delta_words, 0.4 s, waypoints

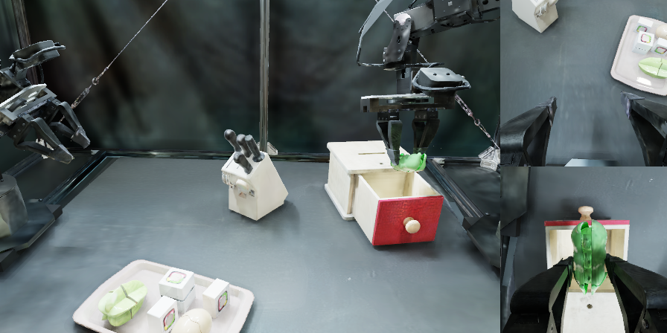R 267 262 642, 4 95 -31, -99 0 -14, 30. L -285 235 619, 76 65 1, 2 -1 -100, 69. Camera 416, 0 40 92, 100 0 0

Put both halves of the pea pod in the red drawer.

R right 3 down 38 away 10 tipnear 2 tipright 1 close 11 L right 0
